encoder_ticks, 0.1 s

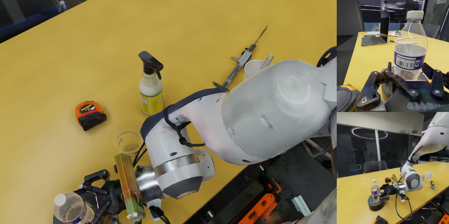R joints 16 9 19 -148 139 121 11, 392 436 92, 32 93 -16, 94 -33 0, 78. Camera 128 352 829, 41 -31 -86, -60 -80 0
2228,2154,2265,364,3630,3420,2169,78

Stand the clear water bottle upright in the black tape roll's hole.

2228,2154,2265,364,3630,3420,2169,87
